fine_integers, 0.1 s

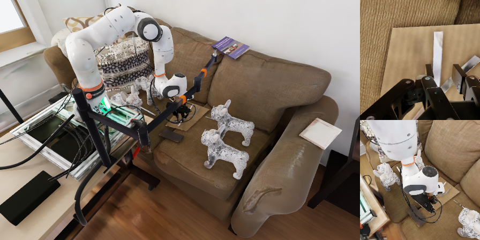R 372 -318 56, -10 -8 -99, -18 98 -6, 31. Camera -531 -898 1138, 59 38 -71, 55 -84 0
37177,-31831,5627,2658,-30243,1078,3082

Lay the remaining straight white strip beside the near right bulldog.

37555,-32378,4409,2663,-30274,1133,3068
